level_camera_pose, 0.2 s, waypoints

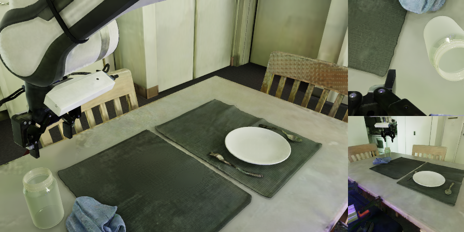R -258 376 518, -14 99 4, -51 -4 -86, 82. Camera 565, 0 50 86, 100 0 0
R436594380486599504449496414082

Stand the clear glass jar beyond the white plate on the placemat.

R429596381484599506449497414088
